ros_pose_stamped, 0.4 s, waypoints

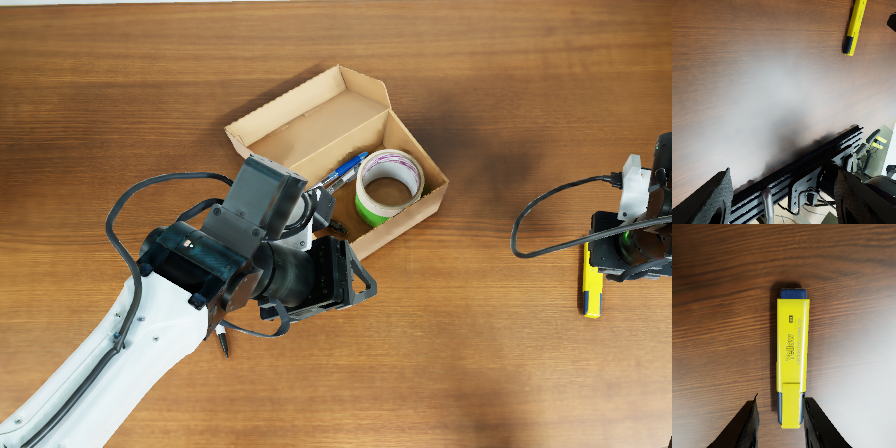R 295 -332 88, 17 -2 -98, -19 -98 -2, 22. L 227 2 189, 2 -66 -75, 5 -75 66, 48. Camera 30 33 916, 36 -2 -93, -3 -100 1
right_pose: {position: {x: 0.2953, y: -0.3317, z: 0.0883}, orientation: {x: 0.991, y: -0.097, z: 0.087, w: 0.000}}
right_gripper: {position: 0.0217}
left_pose: {position: {x: 0.2270, y: 0.0020, z: 0.1888}, orientation: {x: 0.934, y: 0.025, z: 0.001, w: 0.355}}
left_gripper: {position: 0.0481}

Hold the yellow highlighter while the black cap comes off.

right_pose: {position: {x: 0.2923, y: -0.3376, z: 0.0883}, orientation: {x: 0.991, y: -0.098, z: 0.087, w: 0.006}}
right_gripper: {position: 0.0212}
left_pose: {position: {x: 0.2284, y: -0.0046, z: 0.2035}, orientation: {x: 0.924, y: 0.013, z: 0.007, w: 0.381}}
